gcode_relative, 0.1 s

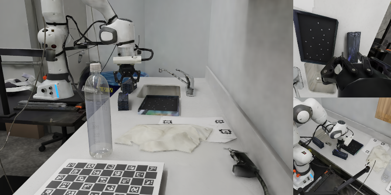R 409 -97 92, 0 2 -100, -99 -14 0, 57. Camera 635 -1264 387, -10 95 -28, 99 11 -1

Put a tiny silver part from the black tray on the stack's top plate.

G91 G1 X13.1 Y1.6 Z-1.7 A-0.1 B0.1 C-2.9 S17.4
